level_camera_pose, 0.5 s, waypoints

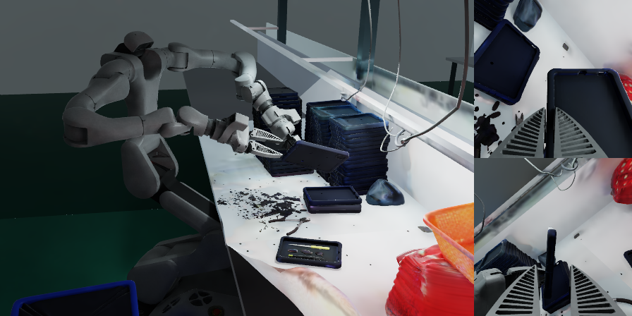R 140 549 1606, 93 34 16, -7 58 -81, 49. L 253 632 1696, 55 69 -47, 33 -70 -63, 13. Camera 841, 0 34 94, 100 0 0
R535637652593534516493558419049 L563658674555569453533430437013

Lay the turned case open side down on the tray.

R534635654594531516494561421050 L562657672556567450534427441000
